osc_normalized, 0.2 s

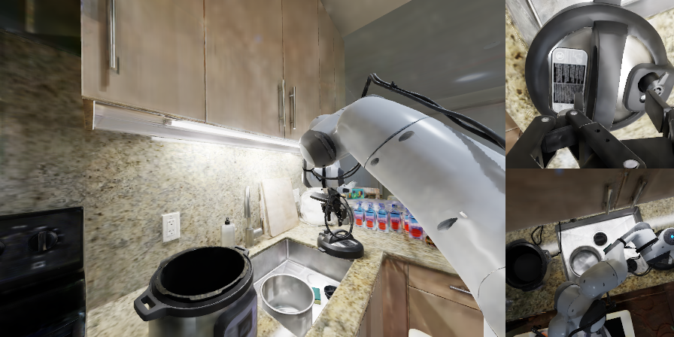R 395 -601 150, 0 -17 -99, 94 -34 6, 56. Camera 117 321 436, 69 -73 1, -73 -69 -2

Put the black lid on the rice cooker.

[-0.001, -0.035, 0.013, -0.007, 0.012, -0.038, -0.50]
